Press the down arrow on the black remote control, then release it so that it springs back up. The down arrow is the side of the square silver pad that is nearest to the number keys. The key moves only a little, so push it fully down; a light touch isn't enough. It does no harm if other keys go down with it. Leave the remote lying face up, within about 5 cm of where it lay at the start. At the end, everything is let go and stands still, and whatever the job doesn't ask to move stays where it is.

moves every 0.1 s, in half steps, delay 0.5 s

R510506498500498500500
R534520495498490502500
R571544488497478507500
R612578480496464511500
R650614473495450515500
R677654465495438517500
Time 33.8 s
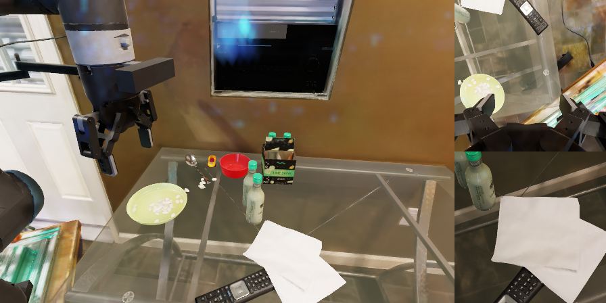C530 R461555333500600500468501405085

R690692459496430519500
R646660465497444517500
R639682462498442519500
R629698462500440518500
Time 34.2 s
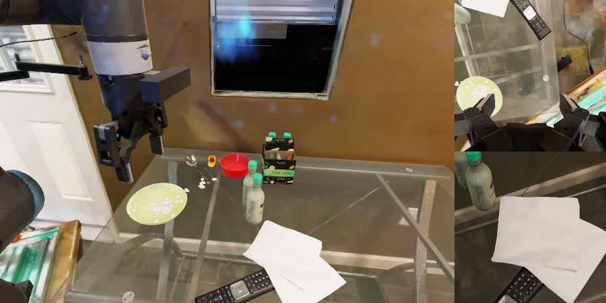C530 R470561332498600499478499402085

R623718460500438520500
R591676468501452516500
R576672471501454516500
R556652475501460514500
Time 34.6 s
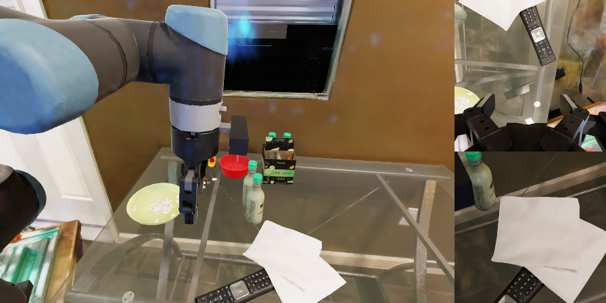C530 R491581328491599496505496400085

R543626479502468512500
R528590484502478508500
R514556489501486506500
R507530493500494502500
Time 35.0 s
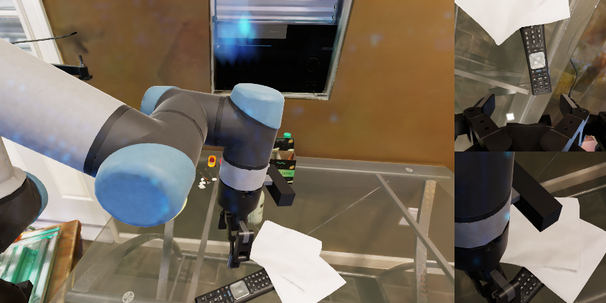C530 R505604323485599493528498404085

R501516496
R500508498
R500506498
R498504498
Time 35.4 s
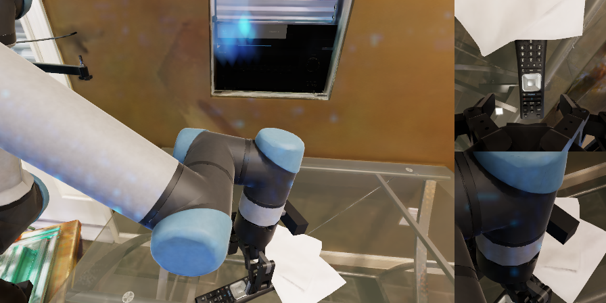C530 R510618321482598492540500408085

R496504499
R496502499
hold
hold
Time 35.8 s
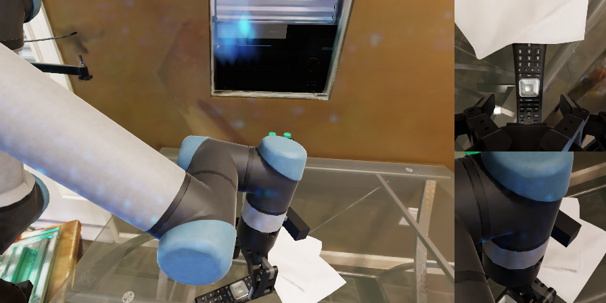C530 R511619321482598492541500409085

hold
hold
hold
R502504500500500500460
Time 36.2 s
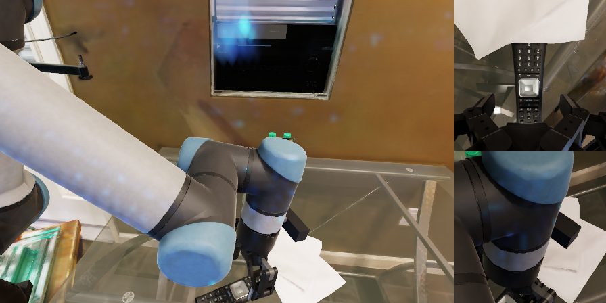C530 R510620321481598491541500409085

R502508500500500500460
R502514500500498500460
R502516500
R502518500500498500460
R502516500500500500460
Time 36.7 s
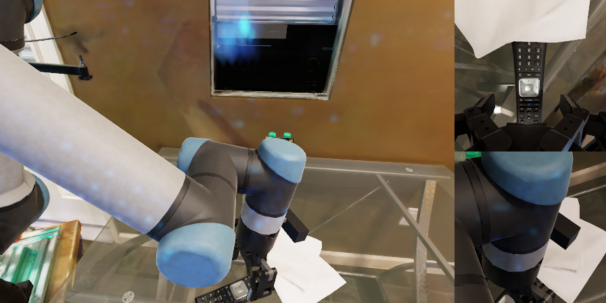C530 R510620321481598491541500409085

R502516500500500500460
R502514500500500500460
R502514500500500500469
R502514500500500500484
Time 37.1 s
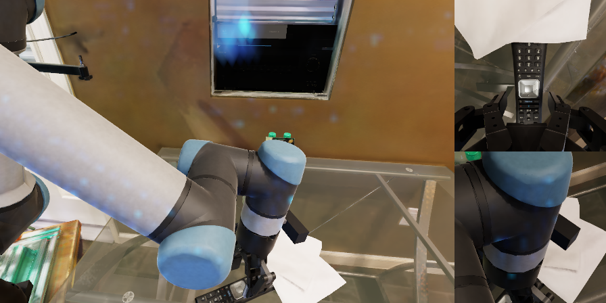C530 R510621320481598491541500409045

R502512500500500500494
R502512500
R500510500
R500510500
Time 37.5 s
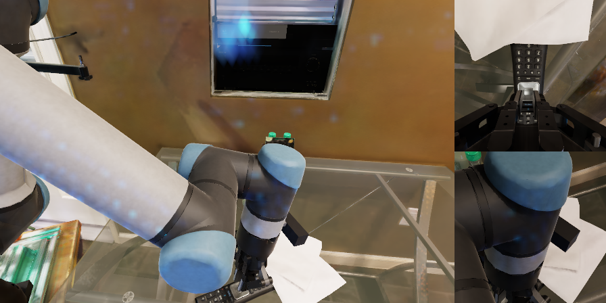C530 R510623320481598491541500409006

R500510500
R500510500
R500510500
R500510500
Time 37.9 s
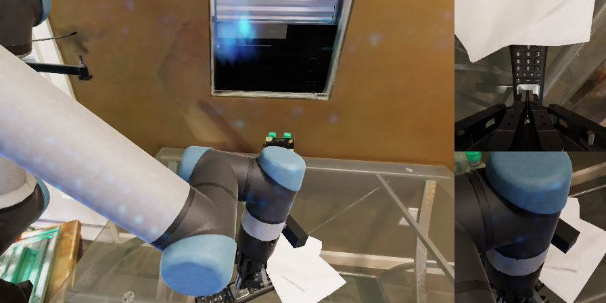C530 R511624320481598491541500409001

R500510500
R502510500
R502510500
R502508500
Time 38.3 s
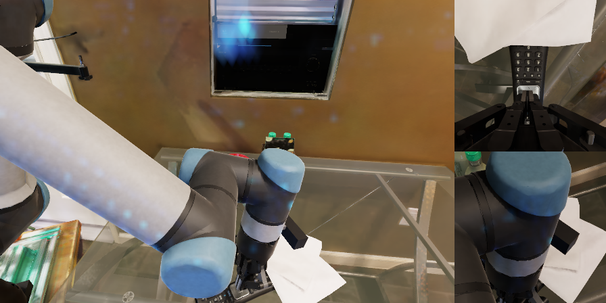C530 R510625320481598491541500409001

R500506500
R500504500
R500504500
R500504500
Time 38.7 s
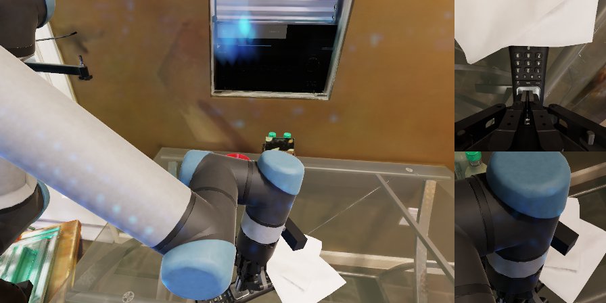C530 R510626320481598491541500409001

R500504500
R500504500
R500504500
R500504500
R500504500
R500504500
R500504500
R500504500
R500500500
R500494500
R500484500
R500472500
R500462500500500500540
R502454500500500500540
R502450500500500500540
R504446499500500500540
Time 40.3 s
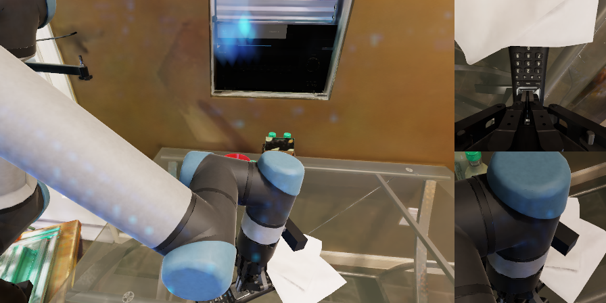C530 R510626320481598491541500409001

R504456499500500500540
R504456499500500498540
R504454499500500498540
R504450499500500498540
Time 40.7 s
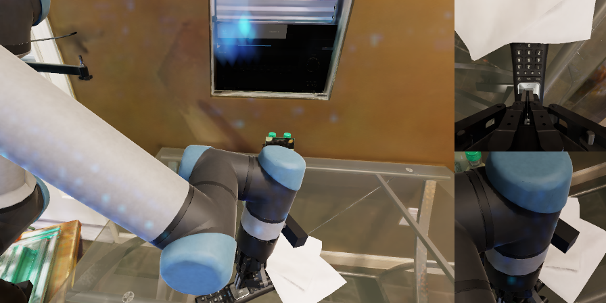C530 R510622320481598491541500409016

R506448499500500498531
R506456499500500498516
R506468499
R504478499
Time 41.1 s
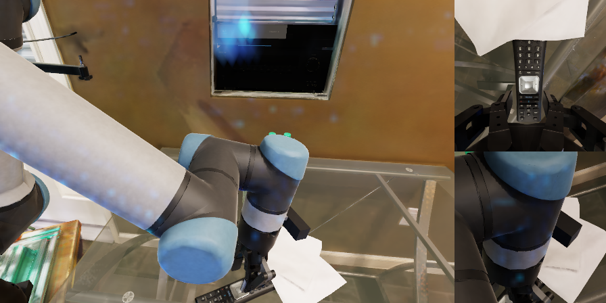C530 R510617320480598491541500409055

R504486501
R504490501
R504492501
R502496500
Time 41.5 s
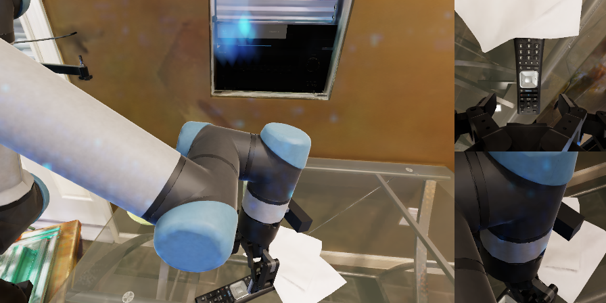C530 R510612320481598491541500409085

R502498500
hold
hold
hold
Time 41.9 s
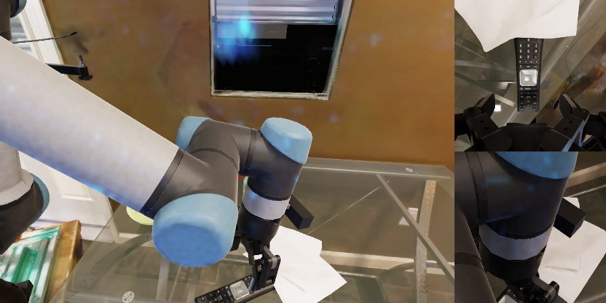C530 R510611320481598491541500409085

hold
hold
hold
hold
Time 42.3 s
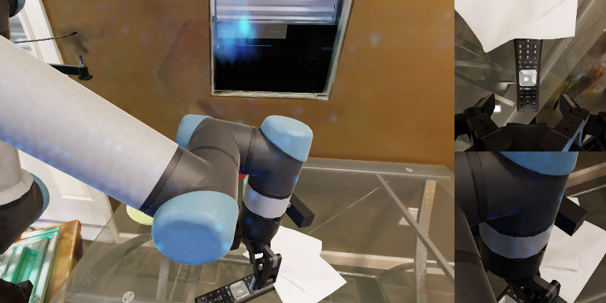C530 R511610320481598491541500409085

hold
hold
hold
hold
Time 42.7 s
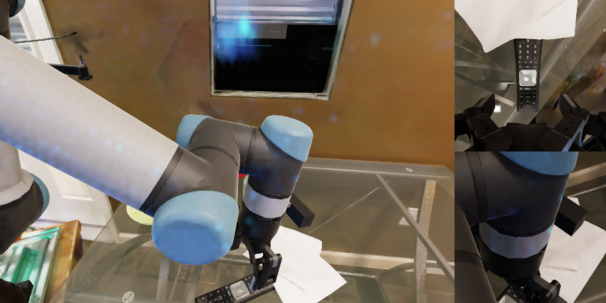C530 R511610320481598491541500409085

hold
hold
hold
hold
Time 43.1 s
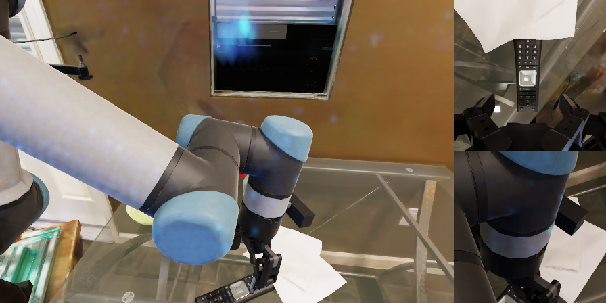C530 R511610320482598491541500409085

done
